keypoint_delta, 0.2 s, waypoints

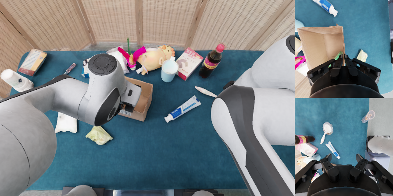R 252 552 158, 1 100 -3, -5 -3 -100, 85. L -105 699 232, 0 100 1, -31 1 -95, 5. Camera 858, 1 93 36, 100 -1 0

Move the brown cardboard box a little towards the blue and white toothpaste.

L500500500492500477507499524
